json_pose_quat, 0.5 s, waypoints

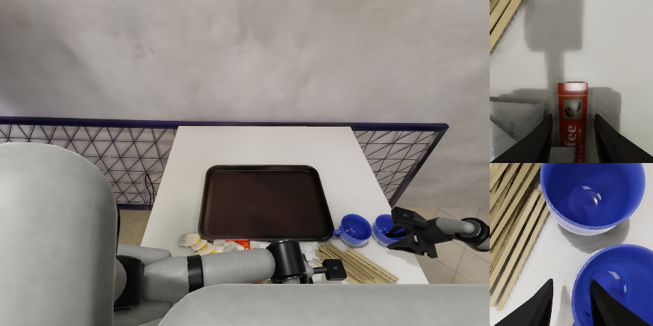R 380 -349 54, 18 51 -84, 97 -25 5, 32. L 267 -90 14, -1 -31 -95, -100 -7 3, 37. Base. Camera 65 60 687, 70 0 -72, 0 -100 0
{"right": {"position": [0.380, -0.349, 0.054], "rotation": [0.152, -0.755, -0.591, -0.238], "gripper": 0.032}, "left": {"position": [0.267, -0.090, 0.014], "rotation": [0.119, 0.724, -0.672, 0.102], "gripper": 0.037}, "base": [0.000, 0.000, 0.000]}

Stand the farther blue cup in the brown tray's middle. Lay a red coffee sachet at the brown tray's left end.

{"right": {"position": [0.380, -0.350, 0.055], "rotation": [0.152, -0.757, -0.590, -0.239], "gripper": 0.000}, "left": {"rotation": [0.121, 0.723, -0.672, 0.107], "gripper": 0.016}}
